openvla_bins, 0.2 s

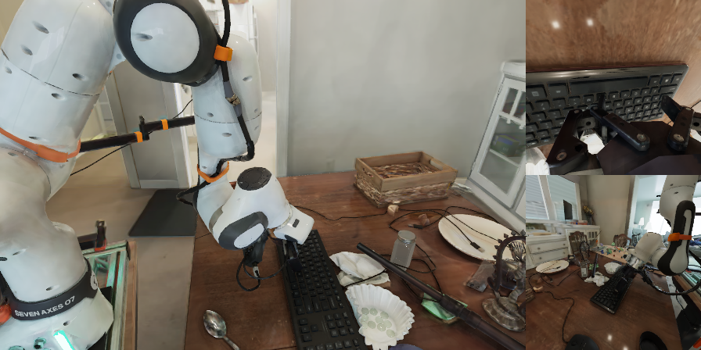R 90 221 837, 31 63 71, -20 -69 70, 85. Camera 617, -2 -89 -46

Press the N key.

127 125 127 128 128 127 254
